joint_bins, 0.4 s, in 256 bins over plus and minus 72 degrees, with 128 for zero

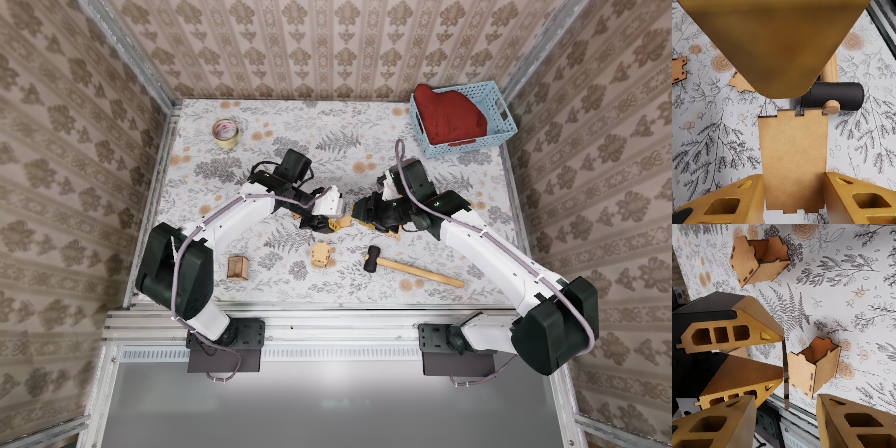R joints 31 88 64 -34 -32 51, 278 -36 166, 11 69 -72, -15 -70 -69, 29. L joints -29 104 72 -38 48 63, 284 17 130, -15 -77 -62, -98 18 2, 30. Camera 23 21 850, 33 0 -94, 2 -100 1

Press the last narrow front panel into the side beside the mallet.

130 129 126 132 129 130 76 128 128 128 128 128 128 54
